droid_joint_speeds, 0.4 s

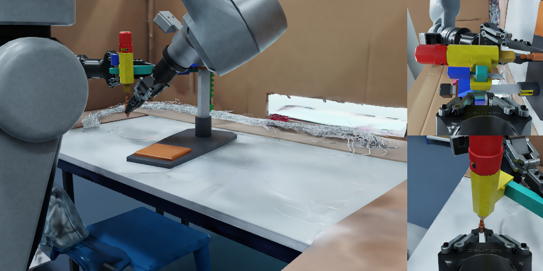R joints -31 70 -20 89 -8 -18 -69, 338 134 90, -19 70 -69, 95 30 4, 11. L joints 39 -24 41 -91 51 -15 -48, 416 139 181, 55 -84 0, 3 2 -100, 20. Camera -270 -672 272, 71 66 -24, 68 -73 1

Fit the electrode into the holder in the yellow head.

[0.00, 0.00, 0.00, 0.01, 0.01, 0.00, 0.00, 1.00, 0.00, 0.00, 0.00, 0.00, 0.00, 0.00, 0.00, 1.00]
